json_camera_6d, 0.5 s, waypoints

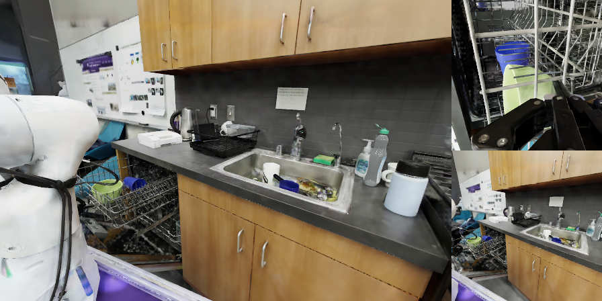R -648 265 869, 44 7 90, -20 98 3, 1. Camera 319, 2 -96 -28
{"arm": {"position": [-0.648, 0.265, 0.869], "rotation": [0.877, 0.191, -0.440, -0.201, 0.979, 0.026], "gripper": 0.001}}

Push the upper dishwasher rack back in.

{"arm": {"position": [-0.639, 0.262, 0.881], "rotation": [0.876, 0.190, -0.443, -0.201, 0.979, 0.023], "gripper": 0.000}}
